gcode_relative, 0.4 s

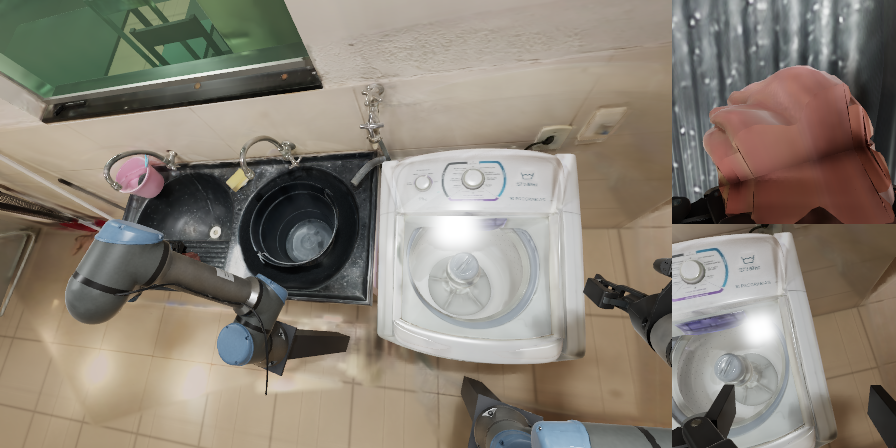R 369 -434 437, 50 2 -87, 0 -100 -2, 87. L 156 856 -4, -18 -5 -98, -96 -22 18, 72. Camera 192 -156 1120, 23 35 -91, 30 -91 -28

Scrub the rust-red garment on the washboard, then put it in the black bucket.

T1 G91 G1 X0.0 Y0.0 Z0.0 A0.0 B0.0 C0.0 S87.6
T2 G91 G1 X10.7 Y-2.0 Z21.1 A0.0 B0.0 C0.0 S32.5
